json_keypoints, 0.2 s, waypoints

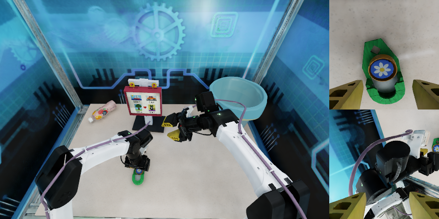R 332 -56 302, 12 87 -48, -31 -43 -85, 46. L 285 81 51, -1 -3 -100, -19 -98 3, 55. Camera -42 -63 807, 69 3 -72, 2 -100 -1
{"right": {"points": [317.6, -160.8, 359.4, 342.0, -42.4, 329.7, 321.8, -70.6, 273.7]}, "left": {"points": [285.6, 84.9, 171.1, 278.0, 44.5, 52.3, 291.9, 117.9, 49.9]}}

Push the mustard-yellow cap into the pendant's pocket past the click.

{"right": {"points": [317.5, -160.8, 359.3, 342.0, -42.3, 330.0, 321.8, -70.7, 273.5]}, "left": {"points": [275.1, 91.1, 175.8, 256.7, 47.7, 57.2, 295.8, 124.9, 54.6]}}
